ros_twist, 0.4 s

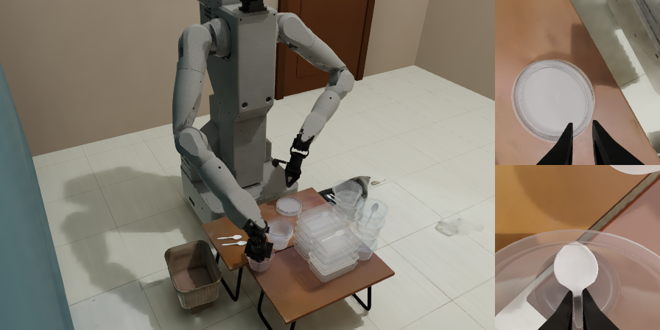R 593 -230 31, -18 16 -97, 68 73 -1, 8. L 295 90 99, 6 -32 -95, -84 50 -22, 16. Base. Camera 1663 -850 1338, -73 38 -56, 47 88 0

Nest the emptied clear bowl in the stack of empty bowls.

right_twist: {linear: {x: 0.010, y: 0.019, z: 0.074}, angular: {x: 0.02, y: 0.00, z: -0.09}}
right_gripper: {position: 0.000}
left_twist: {linear: {x: 0.000, y: 0.000, z: 0.000}, angular: {x: 0.00, y: 0.00, z: 0.00}}
left_gripper: {position: 0.018}
cmd_vel: {linear: {x: 0.000, y: 0.000}, angular: {z: 0.000}}
